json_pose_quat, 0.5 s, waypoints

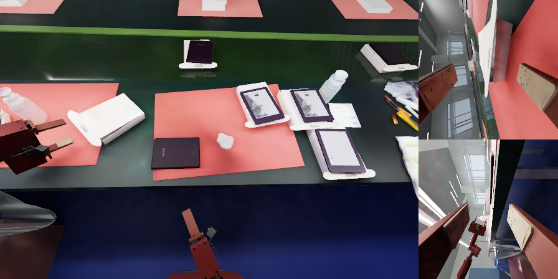R 468 39 15, 91 41 0, 0 0 -100, 48. L 708 422 77, 66 -67 -34, -24 24 -94, 74. Base. Head 0 60. Camera 402 -2 560, 50 -4 -87, -3 -100 3
{"right": {"position": [0.468, 0.039, 0.015], "rotation": [0.594, -0.593, 0.384, -0.384], "gripper": 0.048}, "left": {"position": [0.708, 0.422, 0.077], "rotation": [0.216, -0.313, 0.756, -0.532], "gripper": 0.074}, "base": [0.000, 0.000, 0.000], "head": [0.000, 1.048]}

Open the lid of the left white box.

{"right": {"gripper": 0.046}, "left": {"position": [0.721, 0.404, 0.068], "rotation": [0.214, -0.307, 0.758, -0.534]}}
